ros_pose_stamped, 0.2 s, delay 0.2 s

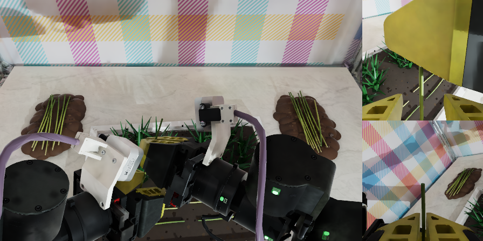R 213 41 271, 57 82 -2, 67 -47 -58, 3. L 186 44 216, 64 -66 -39, -67 -73 14, 38. Camera -30 -1 585, 68 -1 -73, -1 -100 0
right_pose: {position: {x: 0.2132, y: 0.0406, z: 0.2715}, orientation: {x: -0.704, y: -0.126, z: -0.491, w: 0.497}}
right_gripper: {position: 0.0033}
left_pose: {position: {x: 0.1859, y: 0.0436, z: 0.2156}, orientation: {x: 0.790, y: -0.265, z: 0.491, w: 0.253}}
left_gripper: {position: 0.0384}

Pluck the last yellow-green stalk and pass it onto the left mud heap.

right_gripper: {position: 0.0005}
left_pose: {position: {x: 0.1864, y: 0.0436, z: 0.2141}, orientation: {x: 0.791, y: -0.267, z: 0.491, w: 0.250}}
left_gripper: {position: 0.0282}
